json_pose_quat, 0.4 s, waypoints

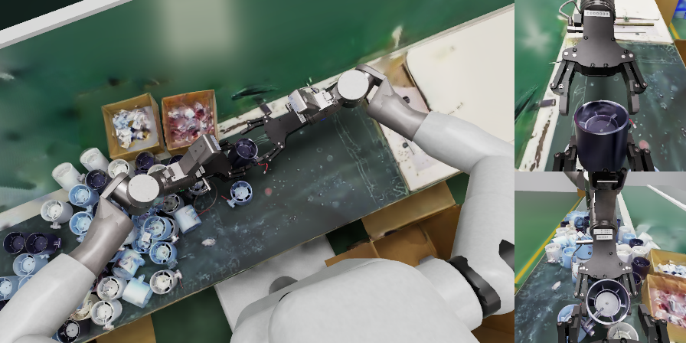R 396 -49 163, -5 96 -26, 100 6 3, 70. L 391 -12 129, 7 -87 -48, -100 -8 0, 56. Camera 152 48 983, 21 -9 -97, -40 -91 0
{"right": {"position": [0.396, -0.049, 0.163], "rotation": [0.436, -0.538, -0.584, -0.423], "gripper": 0.070}, "left": {"position": [0.391, -0.012, 0.129], "rotation": [0.345, 0.633, -0.584, 0.372], "gripper": 0.056}}

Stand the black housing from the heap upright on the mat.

{"right": {"position": [0.393, -0.027, 0.156], "rotation": [0.439, -0.536, -0.585, -0.421]}, "left": {"gripper": 0.040}}
